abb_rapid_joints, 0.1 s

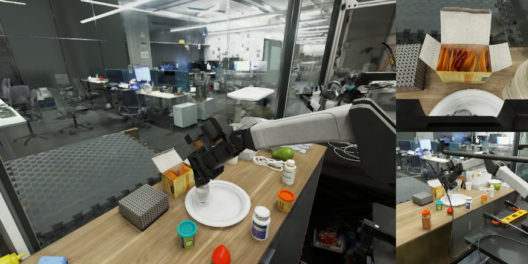R joints 1 154 132 -22 0 0, 653 14 82, 72 2 -69, 2 -100 -1, 36. Camera 300 416 472, 63 -69 -36, -75 -66 -2
MoveAbsJ [1.2,154.1,132.3,-21.8,0.0,0.3], vmax, fine, tool0;
g_MoveTo 36.0;

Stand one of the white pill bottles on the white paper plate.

MoveAbsJ [1.2,154.6,132.5,-20.4,0.1,0.1], vmax, fine, tool0;
g_MoveTo 0.0;
